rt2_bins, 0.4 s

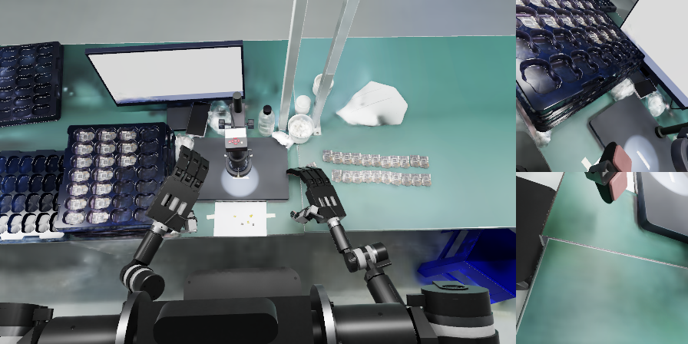R 437 -228 37, 31 94 -12, 69 -31 -66, 117, tips -37 85 166, 68 209 226, 65 237 201, 67 255 168. L 425 165 262, 23 -68 -70, -96 -29 -4, 118, tips -31 -92 165, 54 -217 211, 51 -244 186, 49 -262 153. Camera 60 -48 1466, 34 -2 -94, -4 -100 1

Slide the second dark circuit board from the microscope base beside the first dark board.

0 131 130 127 124 126 118 0 128 128 128 128 128 128 128 128 128 128 128 128 128 128 128 128 128 128 10 128 128 128 128 128 128 128 128 128 128 128 128
